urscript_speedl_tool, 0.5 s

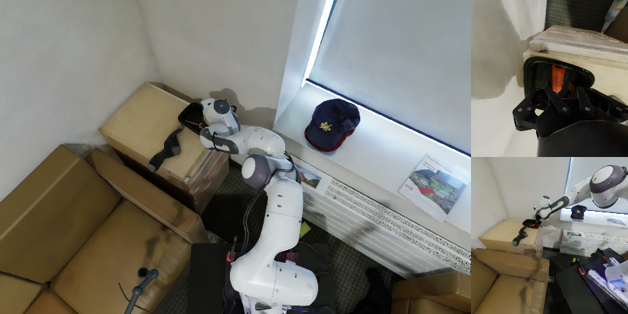R -159 1326 857, -28 91 30, -42 16 -89, 50. Camera 1365, 0 89 46, 100 0 0

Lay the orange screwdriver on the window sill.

speedl(in_tool([-0.001, -0.001, 0.004, 0.00, 0.00, 0.00]), a=5)
rq_move(111)
